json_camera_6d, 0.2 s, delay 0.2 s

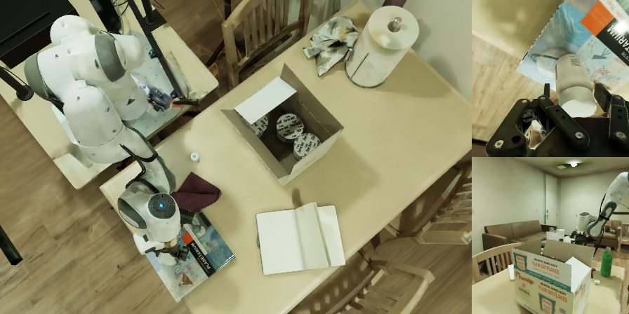R -220 324 1270, -9 59 80, 96 27 -9, 66. Camera 1401, 0 -28 -96
{"arm": {"position": [-0.220, 0.324, 1.270], "rotation": [0.267, -0.764, 0.587, 0.959, 0.270, -0.085], "gripper": 0.066}}

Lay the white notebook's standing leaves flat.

{"arm": {"position": [-0.220, 0.323, 1.270], "rotation": [0.264, -0.768, 0.584, 0.959, 0.273, -0.074], "gripper": 0.069}}
